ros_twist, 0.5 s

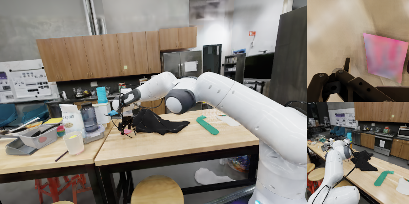R 678 467 13, 10 14 -99, 76 -65 -2, 88. Camera -216 455 451, 94 -24 -25, -27 -96 -9

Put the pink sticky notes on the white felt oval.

twist: {linear: {x: 0.000, y: 0.000, z: -0.009}, angular: {x: -0.01, y: 0.01, z: 0.00}}
gripper: {position: 0.088}
